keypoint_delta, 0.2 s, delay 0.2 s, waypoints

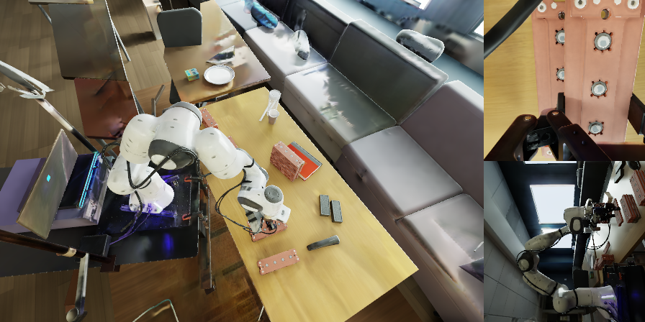R 130 1075 326, 2 100 1, -33 0 94, 61. Camera 1173, 1 84 54, 100 -1 0

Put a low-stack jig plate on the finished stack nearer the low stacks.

R517509479482500537508501460
